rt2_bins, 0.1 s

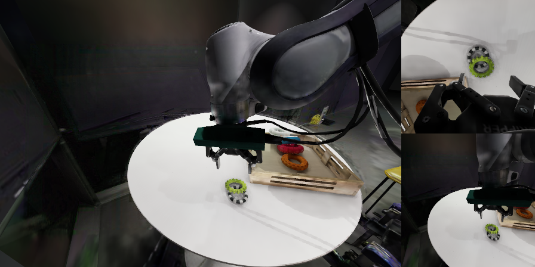R 502 319 82, -9 -7 -99, 77 63 -11, 87. Camera 276 548 381, 77 -42 -48, -50 -87 -4

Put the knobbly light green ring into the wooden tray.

0 127 126 122 128 128 128 0
